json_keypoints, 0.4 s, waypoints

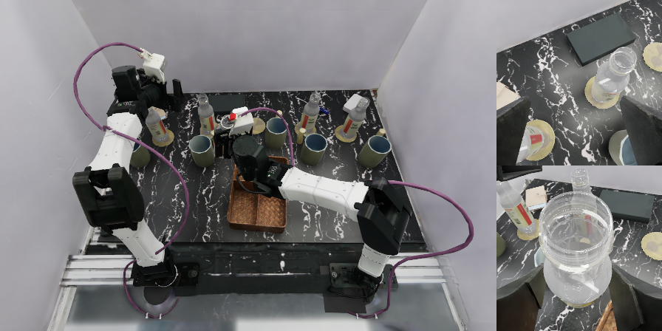R 365 120 243, 90 43 -11, 42 -90 -12, 60. L 528 307 250, 86 -36 -37, -38 -93 1, 90. Camera -98 44 853, 50 1 -86, 1 -100 -1
{"right": {"points": [257.5, 68.3, 256.8, 348.2, 156.0, 248.4, 381.6, 84.0, 238.5]}, "left": {"points": [425.4, 350.2, 293.7, 507.6, 256.5, 250.2, 549.3, 358.5, 248.8]}}

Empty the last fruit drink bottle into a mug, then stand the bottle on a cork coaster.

{"right": {"points": [313.6, 67.2, 251.9, 429.3, 103.7, 243.8, 433.5, 66.6, 231.8]}, "left": {"points": [425.4, 349.7, 292.9, 507.5, 255.6, 249.7, 549.6, 357.8, 248.5]}}
